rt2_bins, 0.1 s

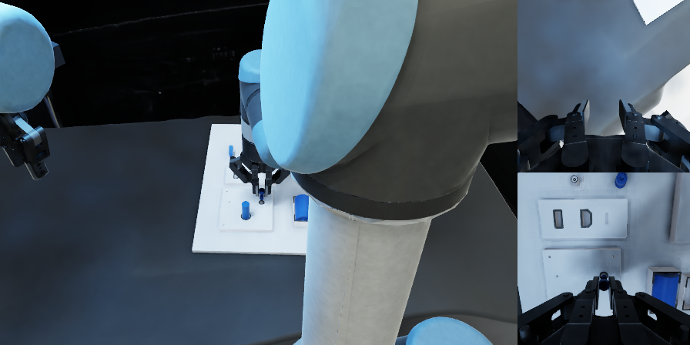R 438 -101 65, 0 0 -100, -19 -98 0, 12. L 328 247 311, 0 2 -100, -69 -72 -2, 36. Camera -124 0 723, 67 -11 -73, -16 -99 0

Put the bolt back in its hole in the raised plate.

0 130 126 128 128 128 128 255 128 128 128 128 128 128 148
